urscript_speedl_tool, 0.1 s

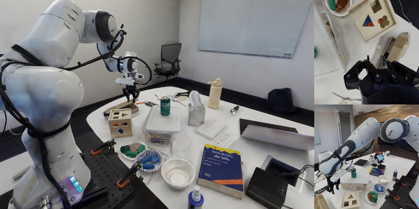R -202 478 1016, -7 99 -13, -91 -1 40, 44. Camera 646, -1 45 89, 100 2 0

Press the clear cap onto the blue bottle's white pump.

speedl(in_tool([0.015, 0.033, -0.003, 0.05, -0.09, -0.71]), a=5)
rq_move(128)
